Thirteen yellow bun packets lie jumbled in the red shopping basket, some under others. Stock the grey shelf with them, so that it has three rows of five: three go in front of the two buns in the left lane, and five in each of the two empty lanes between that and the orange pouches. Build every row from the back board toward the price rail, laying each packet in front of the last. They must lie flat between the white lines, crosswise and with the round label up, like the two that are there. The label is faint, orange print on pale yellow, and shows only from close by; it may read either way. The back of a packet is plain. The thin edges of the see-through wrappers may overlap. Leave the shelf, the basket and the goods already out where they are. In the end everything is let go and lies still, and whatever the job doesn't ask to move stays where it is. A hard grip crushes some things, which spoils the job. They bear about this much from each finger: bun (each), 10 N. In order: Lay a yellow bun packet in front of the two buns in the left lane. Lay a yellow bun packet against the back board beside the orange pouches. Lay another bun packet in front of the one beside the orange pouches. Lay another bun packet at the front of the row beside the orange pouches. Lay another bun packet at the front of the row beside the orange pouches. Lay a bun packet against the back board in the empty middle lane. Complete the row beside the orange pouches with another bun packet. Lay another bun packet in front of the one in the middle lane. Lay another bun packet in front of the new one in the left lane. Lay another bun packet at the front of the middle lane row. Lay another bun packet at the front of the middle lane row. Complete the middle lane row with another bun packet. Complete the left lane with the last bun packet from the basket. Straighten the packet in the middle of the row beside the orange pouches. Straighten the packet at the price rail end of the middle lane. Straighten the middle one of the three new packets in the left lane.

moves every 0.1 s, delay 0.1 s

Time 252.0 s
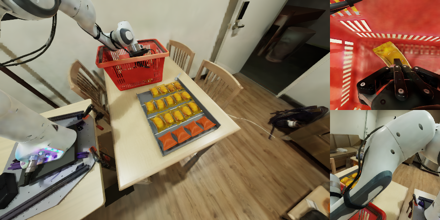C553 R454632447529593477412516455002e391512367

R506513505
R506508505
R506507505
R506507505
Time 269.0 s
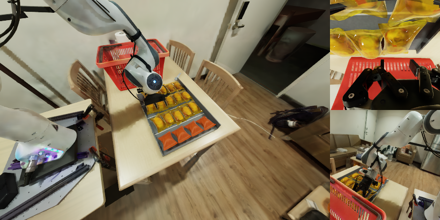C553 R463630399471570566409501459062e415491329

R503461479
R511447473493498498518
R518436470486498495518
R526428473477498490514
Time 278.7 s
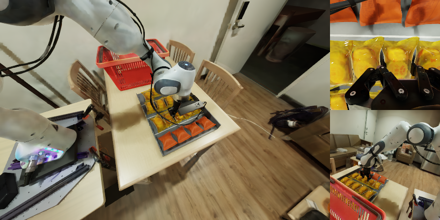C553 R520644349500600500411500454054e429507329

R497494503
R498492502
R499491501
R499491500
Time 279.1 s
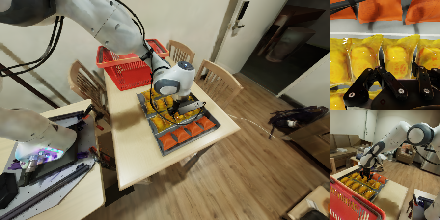C553 R519645350499600500411499454059e429507329

R500492498
R499493497
R498495497
R497497497
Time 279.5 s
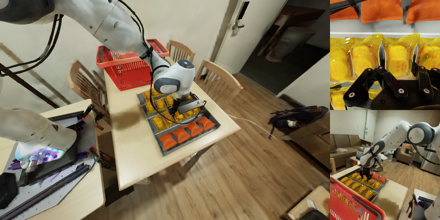C553 R520643350500600500411500455059e428506330

R496498497
R496499498
R497491499
R498483499
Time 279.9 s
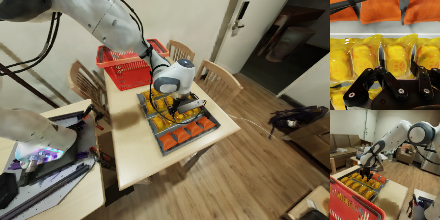C553 R520642350500600500411500455059e428505330

R497466500
R496452500
R471454508500501500500
R447462515500502500500
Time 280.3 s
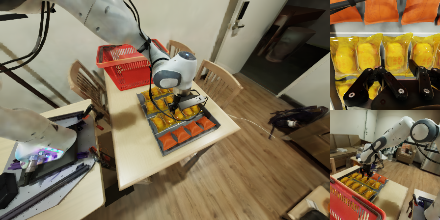C553 R519634350500600500410500456059e424500329

R423478522500503500500
R409490525499503500500
R408496525499503499500
R410497522499503498500
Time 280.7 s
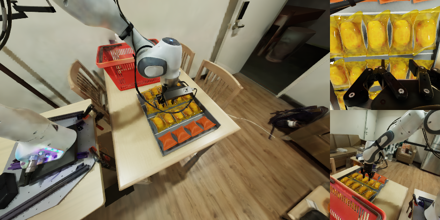C553 R500627358498600500409498459059e413489329

R423496518500503497500
R435494514500503497500
R461494506501502497500
R482494501501501497500
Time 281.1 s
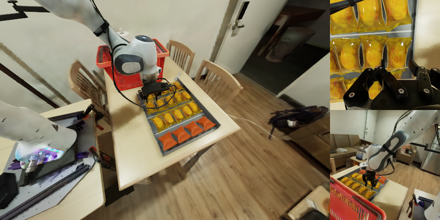C553 R475627365497600499408497462059e402481328

R499495497501500497500
R507496497500500497500
R509497499500500497500
R508498501500499497500e503500496
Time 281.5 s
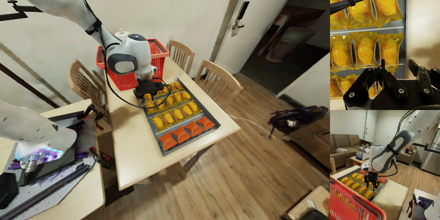C553 R471626365498600499407497463059e399479327

R506498502
R504499502
R502499502
hold
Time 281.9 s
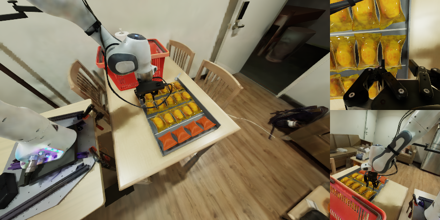C553 R473626365500600499407500463059e399479326

hold
hold
hold
hold
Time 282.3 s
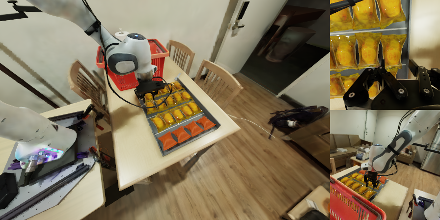C553 R473626365500600500407500462059e399479326

hold
R501508500
R501515500
R501524499
R501532499500499500500
R501535499
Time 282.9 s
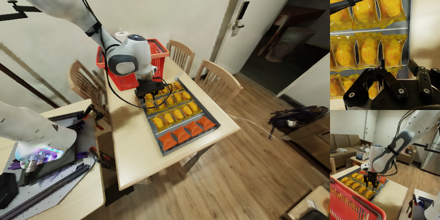C553 R473627365500600500407500462059e400480326

R501535500
R502533501
R503530502
R504529502
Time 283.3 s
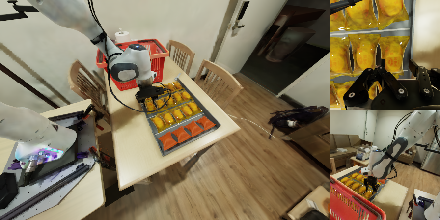C553 R472634364501600499407500462059e404483329

R505529503
R505523503
R503519502
R501517501500498502493
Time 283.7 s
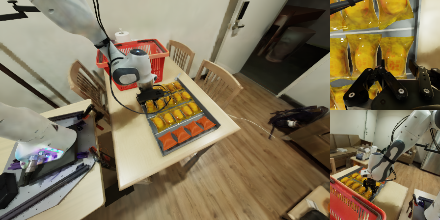C553 R473639365502600500407502463059e407486331

R500515500500498502493
R498515499
R496515498
R495514498
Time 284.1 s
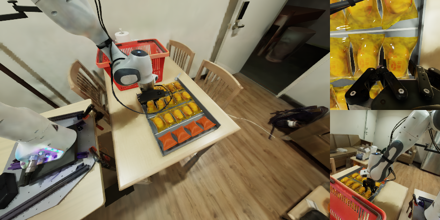C553 R475640366502600501408502462052e408486332

R495512498
R497510499
R498507499
R498506499
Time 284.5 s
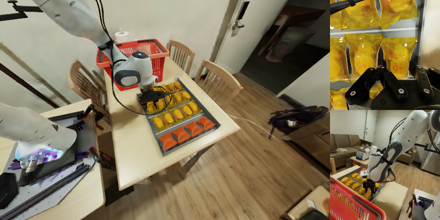C553 R474642365501600500408501461052e408487332

R498504499
R498503499
R498502499
R498497499
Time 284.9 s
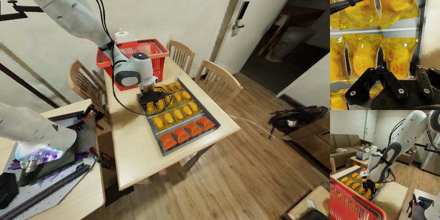C553 R474643365500600500408500461052e409488333

R498491499
R501491495500496500500
R503491490500493500500
R503494490500493500500
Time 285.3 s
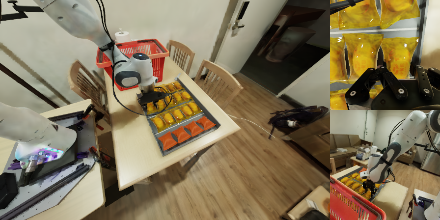C553 R474643365500600500409500459052e409488333

R503497491500496500500
R503497492
R503496493
R503496493500500500507
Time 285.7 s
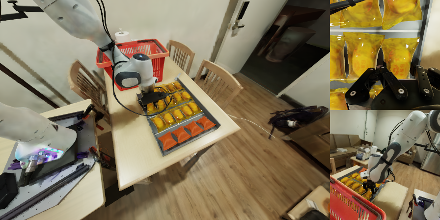C553 R474643364500600500411500455052e410488333

R503496493500500500507
R503495494
R505491498
R505488501
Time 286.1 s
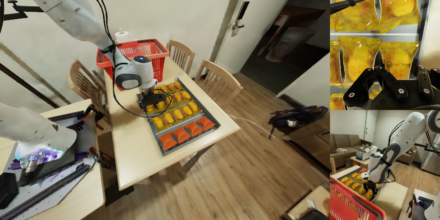C553 R473645362499600499410498455059e410489333

R504488503
R503489503
R502492502
R499495500
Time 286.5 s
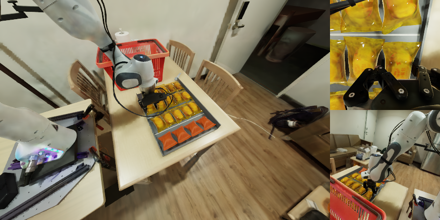C553 R474644363500600500410500456059e410488332

R498499498
R497500497
R497500497
R497493498
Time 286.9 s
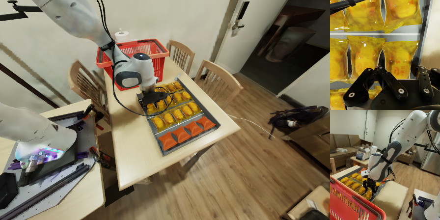C553 R475642363500600501411501455059e410488331

R498485499
R499470500
R499457499
R501454517502501501500
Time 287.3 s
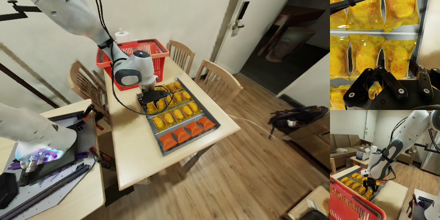C553 R475640363499600500411500454059e408486330

R502456535504502502500
R503471559507502503500
R506485578509502504500
R507498586510503505500
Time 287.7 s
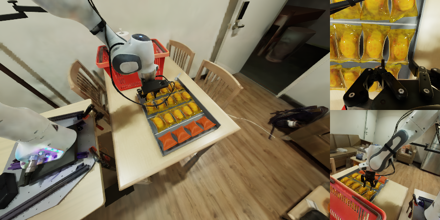C553 R475626369498600504412500453059e402481326

R510506588510503506500
R512512579509503506500
R514515570508504506500
R513515548505504504500
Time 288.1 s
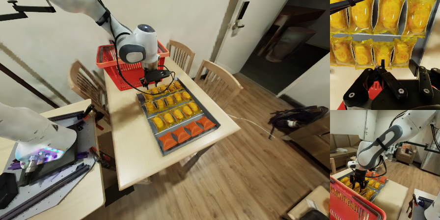C553 R475622392494599514412502452059e404484330

R511514531503504503500
R508513518502504502500
R505511512501504502500
R504509511501503502500
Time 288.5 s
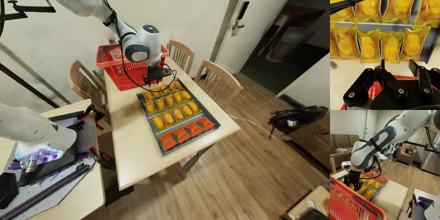C553 R477623402492598517412502452059e408488334

R503509510501503502500e509509504
R503508509501503502500
R502507506
R502504503
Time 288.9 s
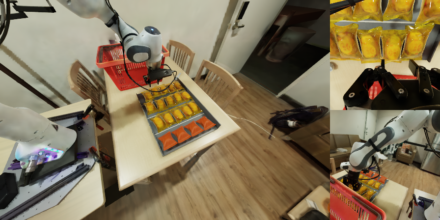C553 R478625404491598518411501454059e409489335

hold
hold
R499498499
R499498499
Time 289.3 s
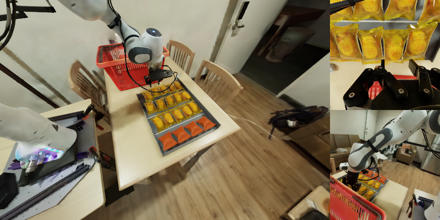C553 R479626405491598519411500455059e411491335

R498498498
R498498498
R498498498
R498498498
R498498498
R499498498
R499505498
R500513497
R500521497
R501530498
R503533499
R504533501
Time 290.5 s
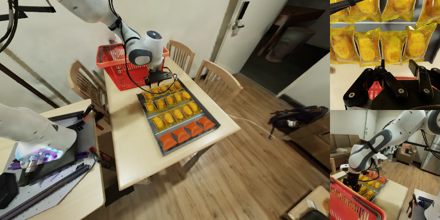C553 R478629404489598518410498456059e412492336

R505532503501498498500
R506529504502498497500
R507528505502498497500
R508528505502498498500
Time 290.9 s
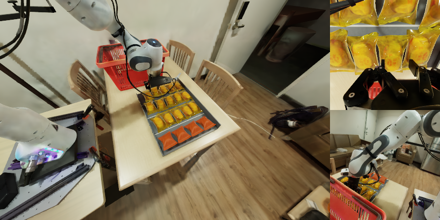C553 R477637403490598517410498456059e414495337

R507523504
R505521503
R504519503501499499493
R503518502500499499493
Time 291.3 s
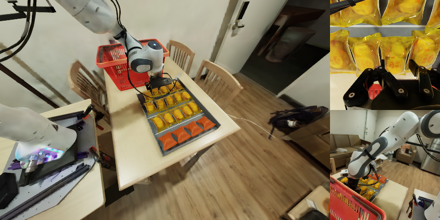C553 R478639404490598519410500456058e416497338

R500517501
R497515499
R496513498
R497511499
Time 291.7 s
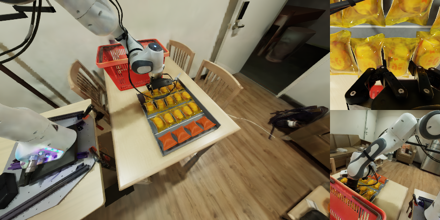C553 R479641404491598519410500456052e417498339

R499507500
R500505500
R500504500
R500503500
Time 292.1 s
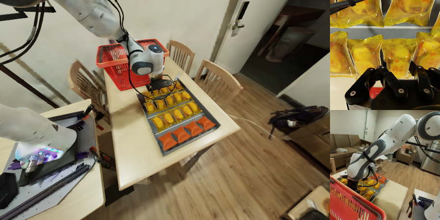C553 R479642404490598519411500455052e417499339

R500502500
hold
R500496500
R500492500
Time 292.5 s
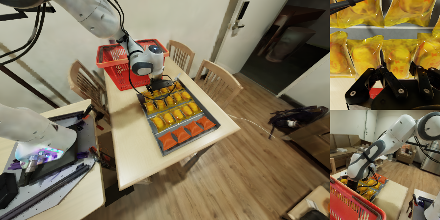C553 R479643404491598519411500455052e417500339

R503491494
R506491488
R505495488
R505498488
R505497488
R505497488
R505497488
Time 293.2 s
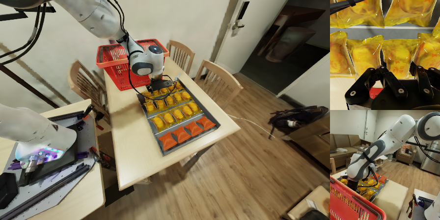C553 R479643404491598519411500455052e417500339

R505497488
R505497488
R505497488
R505497489
R505497489
R505497489
R505497489
R504497490
R503497491
R503497492
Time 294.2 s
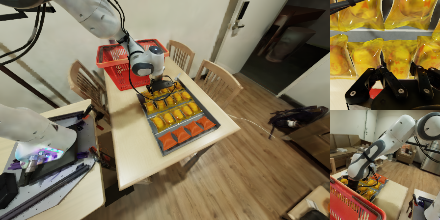C553 R480643403491598519411500455052e418500339

R502497494
R501496495
R500496497
R499496498
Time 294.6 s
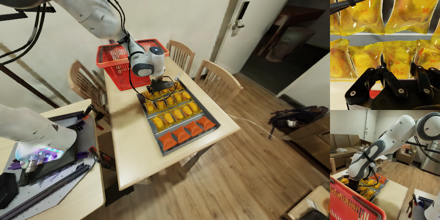C553 R481643401491598519411500455052e418500338

R498496500
R498496501
R498496502
R498496502
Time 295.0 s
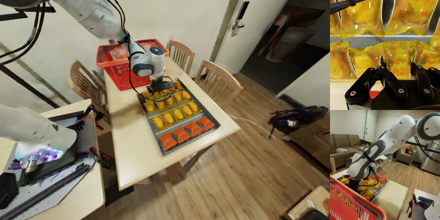C553 R481643401491598518411500455052e418500338

R498496502
R498496503
R498496503
R499496504
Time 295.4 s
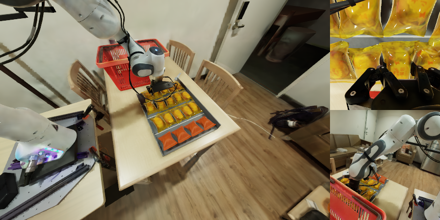C553 R480643400491598518411500455052e418499338

R499497504
R499498504
R499499504
R499500503
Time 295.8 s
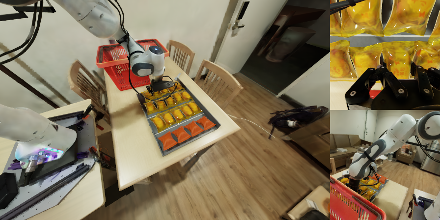C553 R480642400491598518411500455052e417499338

R499500502500501500507
R500500502500501500507
R501499501
hold
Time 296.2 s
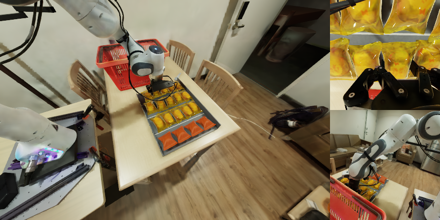C553 R480642401491598518411500454059e417499338

R501491500
R502483499
R502466497
R503453494
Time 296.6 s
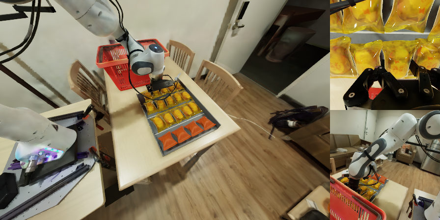C553 R480640402491598519411500454059e416497337

R508436484498501499528
R512424476496501498528
R516417467494502497524
R517415463492502496515
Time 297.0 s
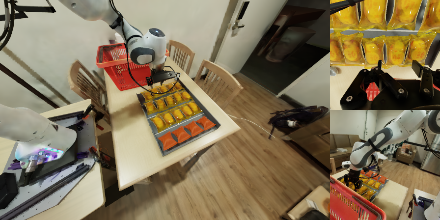C553 R483625400491598518411500454072e412491333

R518416462491502496506
R518418463491502496500
R519422467492502496500
R522424470492501496500
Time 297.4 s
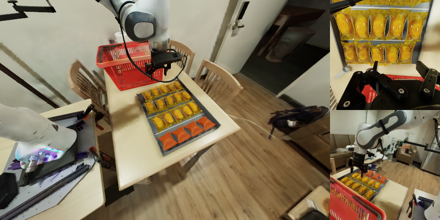C553 R489596387495600509411500454087e401479324

R521434475493501496500
R520443480493501497500
R515465489496501498500
R511483497497501499500
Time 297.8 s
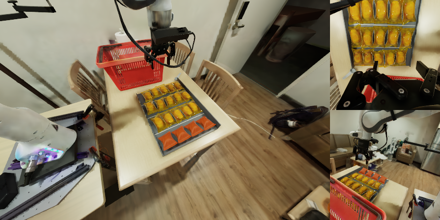C553 R494576378499600502411500454087e396475319

R508497502
R507503504
R507503504
R508503505
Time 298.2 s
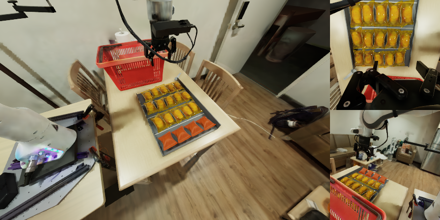C553 R494572377499600500411499454087e395474318

R508503504
R507503504
R506502503
R503501501
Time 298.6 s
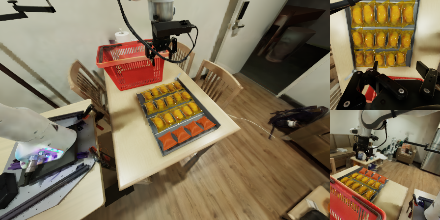C553 R496573378500600500411499455087e396475319

hold
hold
R499498499
R498499499
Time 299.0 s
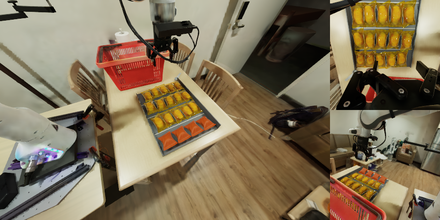C553 R497573378500600499411499455087e397476320

R498499499
R498499499
hold
hold
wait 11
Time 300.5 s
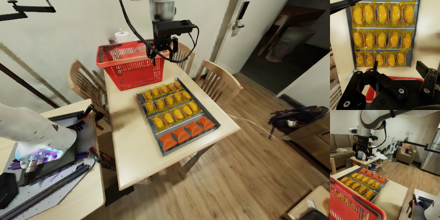C553 R496573378500600499411499455087e396476319

hold
hold
hold
hold
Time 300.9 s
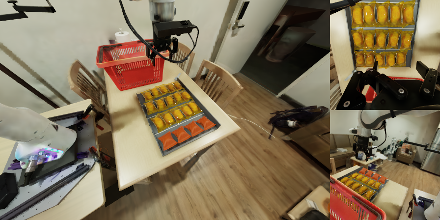C553 R496573378499600499411499455087e396475319

done
